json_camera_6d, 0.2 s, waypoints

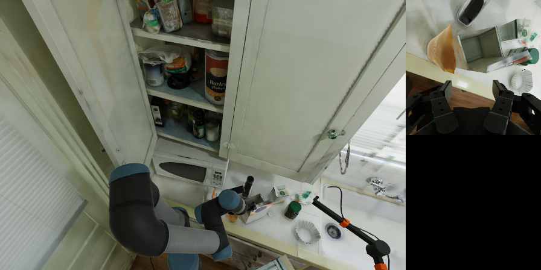R 210 376 1090, 39 44 81, 91 -32 -26, 60. Camera 1322, 1 -65 -76
{"arm": {"position": [0.210, 0.376, 1.090], "rotation": [-0.144, -0.838, 0.527, 0.910, -0.321, -0.261], "gripper": 0.060}}

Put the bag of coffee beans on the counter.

{"arm": {"position": [0.110, 0.339, 1.123], "rotation": [-0.079, -0.861, 0.502, 0.916, -0.262, -0.305], "gripper": 0.060}}
